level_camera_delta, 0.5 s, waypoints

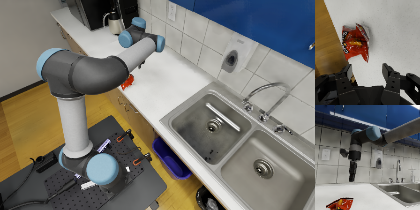R -154 683 808, -20 98 -7, 92 21 33, 56. Camera 1036, 0 81 59, 100 0 0

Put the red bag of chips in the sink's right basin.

R478600492500506500501
